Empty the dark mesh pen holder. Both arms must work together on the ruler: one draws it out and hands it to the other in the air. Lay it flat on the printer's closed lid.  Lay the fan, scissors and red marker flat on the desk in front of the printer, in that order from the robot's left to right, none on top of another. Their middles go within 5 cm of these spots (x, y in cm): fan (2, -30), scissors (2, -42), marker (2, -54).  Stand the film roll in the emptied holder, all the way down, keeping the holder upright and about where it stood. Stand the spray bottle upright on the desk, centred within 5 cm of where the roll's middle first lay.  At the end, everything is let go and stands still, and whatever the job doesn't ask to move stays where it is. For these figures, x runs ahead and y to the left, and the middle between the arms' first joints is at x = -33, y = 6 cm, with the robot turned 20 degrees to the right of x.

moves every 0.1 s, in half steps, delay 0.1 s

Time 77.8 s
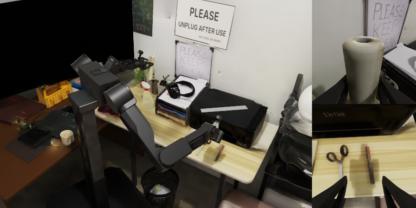C535 R585776568539576551580498440058e510738489 L493744746593508535536498407044e374738701

L545508543501494498490
L516500529504496501490
L505484521
L503474512
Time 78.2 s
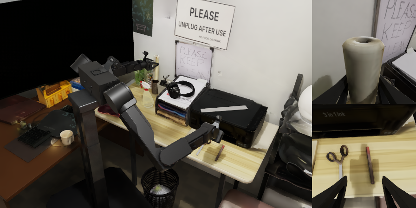C535 R585776568539576551580498440058e510738489 L500748752592507539540495408044e385741702

L503472510
L503470510506500499490
L504470508
L501476508
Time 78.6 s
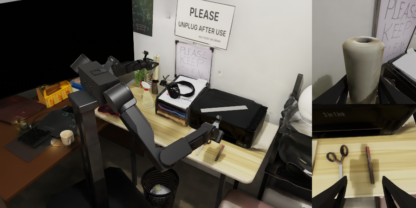C535 R585776568539576551580498440058e510738489 L501747753592506539539495408044e386740702

L498490506
L498498503
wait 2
L499508502
L496518499
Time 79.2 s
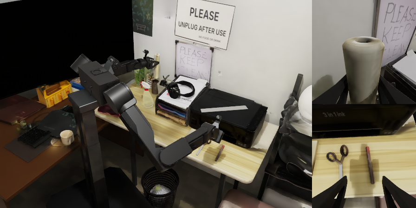C535 R585776568539576551580498440058e510738489 L501745753592505539539496408044e386740702

L493530500497500500490
L491540498
L490550500496498505490
L490558497496498505490
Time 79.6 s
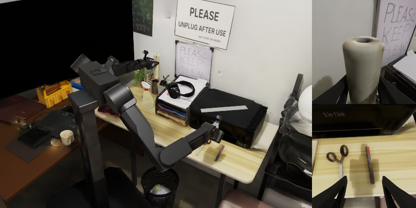C535 R585776568539576551580498440058e510738489 L500747754592504539539497408044e386740702

L494566495
L496576492
L497600488495500504490
L494614488495500504490
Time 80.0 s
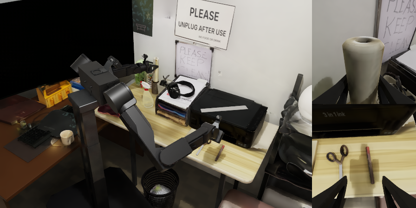C535 R585776568539576551580498440058e510738489 L500754754592502539539498408044e387742701

L492638487490500510490
L491662481487500518490
L489668475485500524490
L486598485490498510490
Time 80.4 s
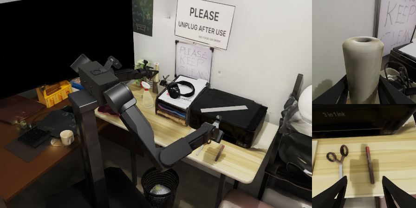C535 R585776568539576551580498440058e510738489 L500765754592501539539498408043e390745700

L492518511e506510492
L492504524
L490502530
L489504532
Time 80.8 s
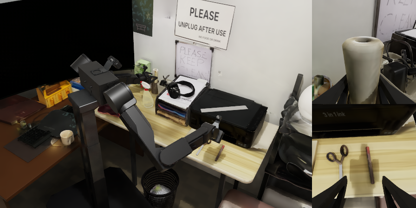C535 R585776568539576551580498440058e510738489 L498778753592507538538497408043e391747698

L491504518
L495502511
L496504502
L496502502
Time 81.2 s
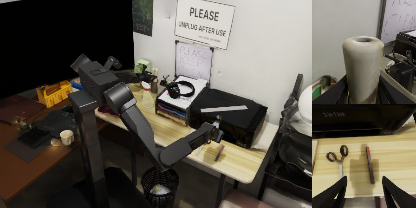C535 R585776568539576551580498440058e510738489 L497778756592507538539496408043e392746699

L496502502
L496504502
L496504502
L498502503
L496502502
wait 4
L500502500500500500525
L500502500500500500525
L500502500500500500523
L500504500502500501505
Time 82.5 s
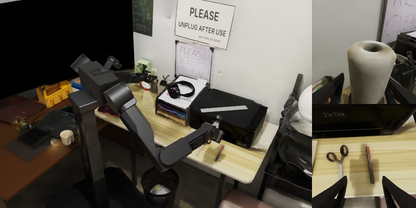C535 R585776568539576551580498440058e510738489 L497777757592506539539496408064e392746699

hold
hold
hold
L481494489
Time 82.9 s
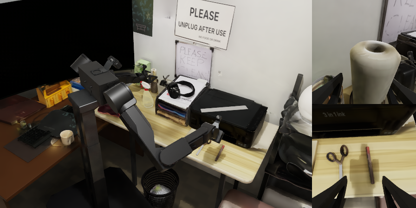C535 R585776568539576551580498440058e510738489 L497777757592506539539496408067e392746699

L460490480
L427474451500512507500
L396452449502518514500
L410424444509532522500
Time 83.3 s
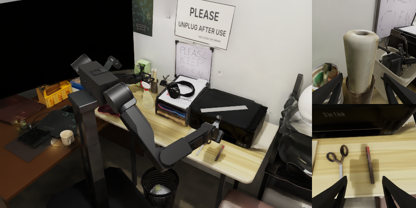C535 R585776568539576551580498440058e510738489 L491779751592511537537495407067e384747697

L443418436509542529500
L467414436509544529500
L467426441509544532500
L470432443508544533500
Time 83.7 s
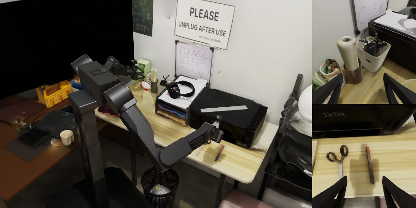C535 R585776568539576551580498440058e510738489 L474766739594533510509505401067e363730702

L470432446509544532500
L478440442509544532500e498448516
L483452438508542533500e511462515
L495460429505542531500
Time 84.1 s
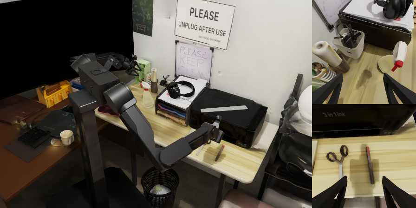C535 R585776568539576551580498440058e510738489 L467757727580558484476507403067e361718706

L499468427506542532500
L517496426507536528500
L536522420505532521500
L542536429497522510505
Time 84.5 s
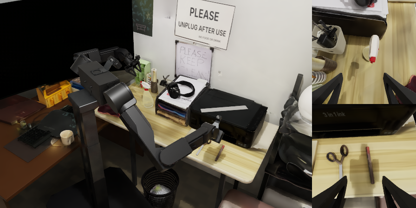C535 R585776568539576551580498440058e510738489 L466754715558576471452503412067e367714709

L540532450497512500505
L516516482
L505506489
L504504488
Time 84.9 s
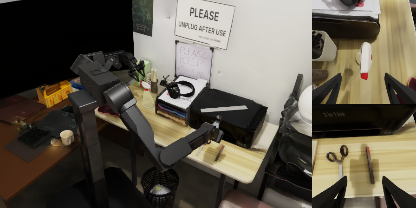C535 R585776568539576551580498440058e510738489 L472759709554577466446501416071e373717710

L504504488
L504504488
L504504488
L502504491
L499502494
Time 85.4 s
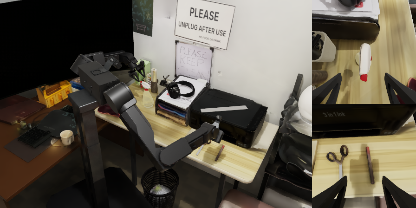C535 R585776568539576551580498440058e510738489 L472759708554577466446501416071e374718710

hold
hold
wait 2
L510514490
L521528481500498500500
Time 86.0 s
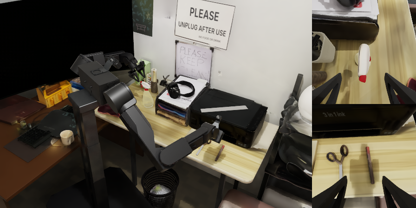C535 R585776568539576551580498440058e510738489 L472760707554577466446501416071e374719710

L534546468497498500488
L540552462498498499488
L534544470500500500488
L525532479
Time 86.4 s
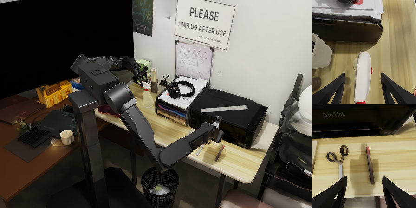C535 R585776568539576551580498440058e510738489 L479769702554577467447501415057e378724709

L514514498500500500485
L504506505500498500487
L498502509500496500486
L496500509500498503493
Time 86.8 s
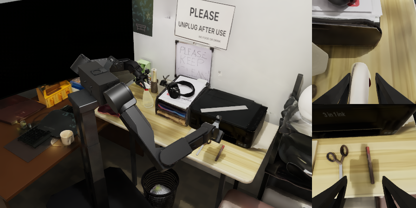C535 R585776568539576551580498440058e510738489 L481771699555576466446501416039e381727708

L494500508500498503486
L498496509500498500490
L498496509500498500472
L497498510500498500474
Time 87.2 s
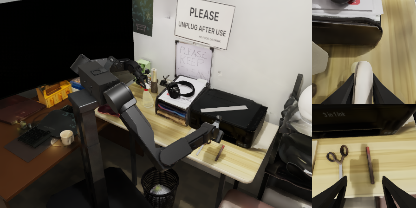C535 R585776568539576551580498440058e510738489 L481772700554577466446501416026e381727708

L497496508500498500475
L497496510500498500475
L498498506500500500475
L501498506
L499498504
L500498503
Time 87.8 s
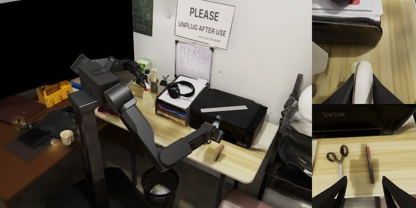C535 R585776568539576551580498440059e510738489 L481772700554577466446500416025e381727708

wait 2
L499476502
L497452500
L458440496502488497490
L412440488505480496490
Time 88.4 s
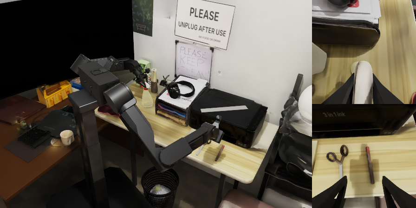C535 R585776568539576551580498440059e510738489 L481768699554577466449498414025e378724708

L363468474504478501490
L354492459502478501490
L361498453502482501490
L368496457503482502490
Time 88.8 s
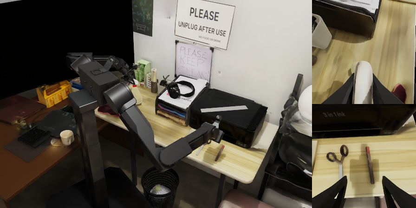C535 R585776568539576551580498440059e510738489 L457763698562576479469499405025e354709705

L413512466502490504490
L450532470502500507490
L497534480
L498536479
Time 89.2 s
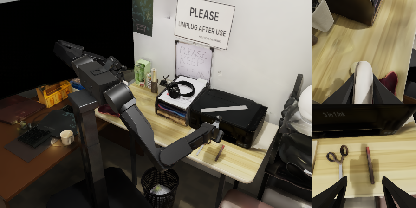C535 R585776568539576551580498440059e510738489 L442765696563577487478502403025e344691701

L505532484
L503528492
L501520496
L499514494
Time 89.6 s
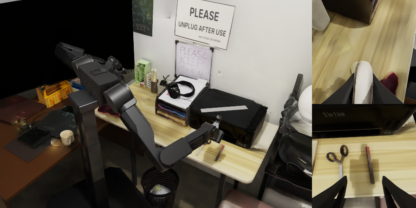C535 R585776568539576551580498440059e510738489 L443769695563577486477501403025e345694702

L500508493
L500508493
L499508492499502502535
L499508492499502502536
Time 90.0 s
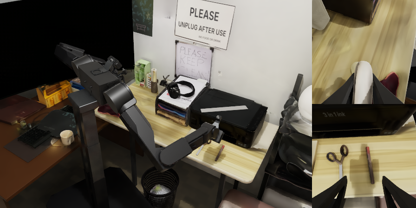C535 R585776568539576551580498440059e510738489 L443770695563577486477501403027e345695702

L499506494500502500531
L498504496500502500510
hold
hold
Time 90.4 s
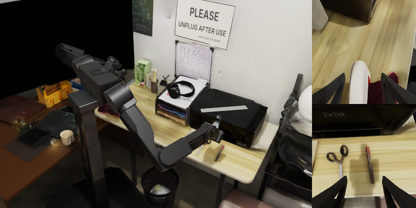C535 R585776568539576551580498440059e510738489 L442771694562577485476501403059e345695702

hold
L490488500
L479474505
L456448510500500503507
L436424520503500502507
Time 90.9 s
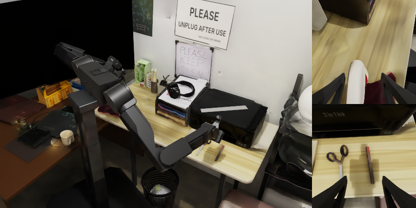C535 R585776568539576551580498440059e510738489 L441769693564575483476498403060e345691701

L430424521506502505509
L435434514502500507506
L452454504501500506505e520392473
L465466507e517420477
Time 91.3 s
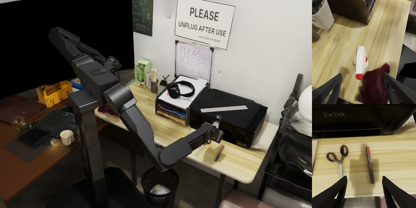C535 R585776568539576551580498440059e510738489 L430755697564575484476500403070e345666696

L481484499
L497486500
L501488498
L500490500
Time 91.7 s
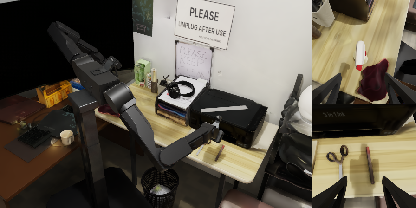C535 R585776568539576551580498440059e510738489 L426753697562577484476500403071e347658694

L500490500
L500490500
L502490501
L502494501
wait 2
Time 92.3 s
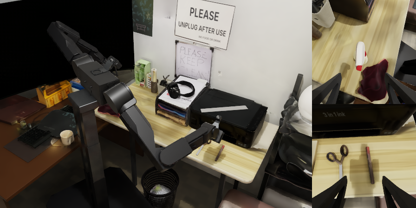C535 R585776568539576551580498440059e510738489 L426752697562577484476500403071e347658694

hold
hold
hold
hold
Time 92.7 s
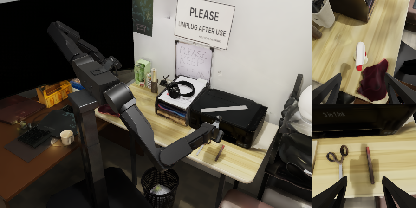C535 R585776568539576551580498440059e510738489 L426752697562577485476500403071e347657694

hold
hold
hold
hold
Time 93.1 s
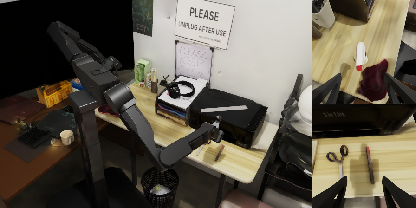C535 R585776568539576551580498440059e510738489 L426752697562577485476500403071e347657694

hold
hold
hold
hold
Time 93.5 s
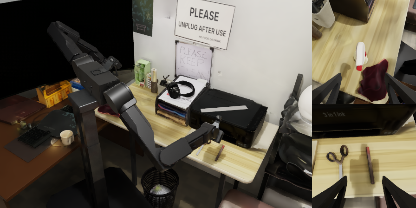C535 R585776568539576551580498440059e510738489 L426752697562577485476500403071e347657694

done
